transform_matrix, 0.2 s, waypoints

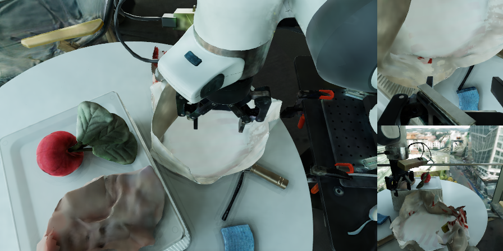R 482 136 223, -3 6 -100, -100 2 3, 78. Camera 518 345 621, 4 -46 -89, -100 -9 0
matrix: -0.020 -0.999 -0.032 0.482 -0.998 0.018 0.062 0.136 -0.061 0.033 -0.998 0.223; gripper: 0.078

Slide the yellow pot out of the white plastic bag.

matrix: -0.185 -0.978 -0.099 0.522 -0.982 0.188 -0.016 0.064 0.034 0.094 -0.995 0.222
